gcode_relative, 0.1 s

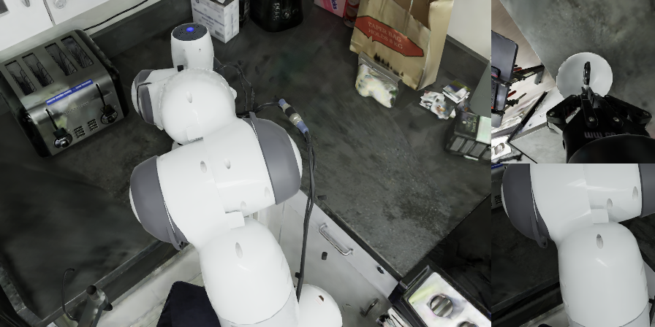R 508 292 121, 0 -1 -100, 90 44 -1, 11. Camera -195 -4 1112, 54 15 -83, 26 -97 0

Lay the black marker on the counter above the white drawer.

G91 G1 X1.2 Y-7.1 Z-0.8 A0.0 B-0.1 C1.1 S0.0
